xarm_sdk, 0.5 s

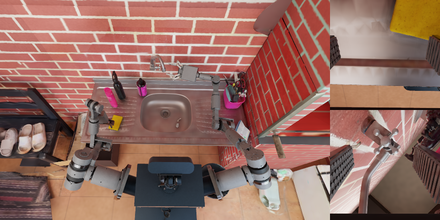R 709 -5 282, 36 92 -14, -76 20 -61, 61. L 370 435 58, -1 -1 -100, 2 -100 1, 81. Camera -137 24 1246, 48 0 -88, 1 -100 1
right.set_servo_cartesian([708.6, -4.7, 282.2, -102.5, 51.0, -30.9])
right.set_gripper_position(645)
left.set_servo_cartesian([370.4, 434.9, 57.9, 179.6, 0.7, 1.2])
left.set_gripper_position(850)

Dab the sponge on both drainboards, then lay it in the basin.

right.set_servo_cartesian([709.9, -7.1, 279.4, -102.4, 50.8, -31.1])
right.set_gripper_position(667)
left.set_servo_cartesian([378.8, 426.9, 56.6, 179.1, -1.2, -0.8])
